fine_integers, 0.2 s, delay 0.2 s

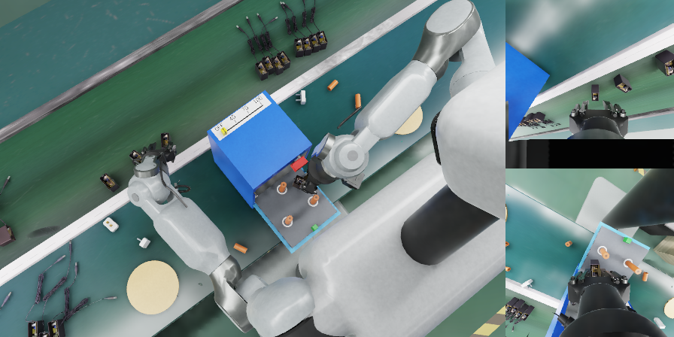R 233 -51 115, 15 9 -98, -50 87 0, 26. L 582 210 77, 56 -33 -76, 50 86 0, 45. Camera 89 247 1242, 22 -18 -96, -58 -81 1
23273,-5064,11502,-7622,28735,732,2603,58228,21048,7720,6395,23693,-2381,4504

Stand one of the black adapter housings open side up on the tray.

23146,-5215,10353,-7639,28747,720,1700,58219,21022,7732,6396,23691,-2384,4601
